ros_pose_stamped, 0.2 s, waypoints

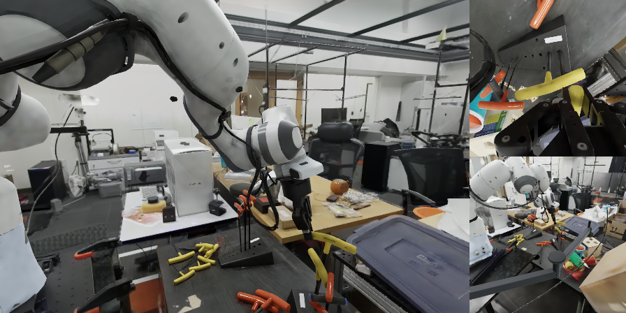R 640 -231 239, 15 -22 -96, 86 50 2, 19. Camera 162 -579 570, 56 81 -20, 82 -57 -2
pose: {position: {x: 0.6402, y: -0.2312, z: 0.2388}, orientation: {x: 0.495, y: 0.858, z: -0.056, w: 0.121}}
gripper: {position: 0.0192}

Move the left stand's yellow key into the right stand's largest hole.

pose: {position: {x: 0.6296, y: -0.2248, z: 0.2355}, orientation: {x: 0.489, y: 0.857, z: -0.070, w: 0.148}}
gripper: {position: 0.0005}
